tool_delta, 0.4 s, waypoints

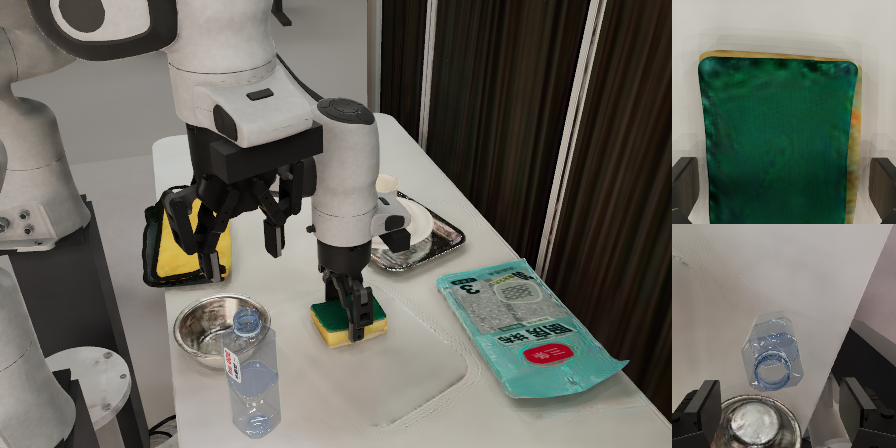R -94 367 511, 0 100 0, -80 0 -60, 60. L 10 624 711, 0 100 -1, 38 -1 -93, 85. Camera 645, 0 54 84, 100 0 0

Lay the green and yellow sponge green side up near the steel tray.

R500500500 L499500447500500500499
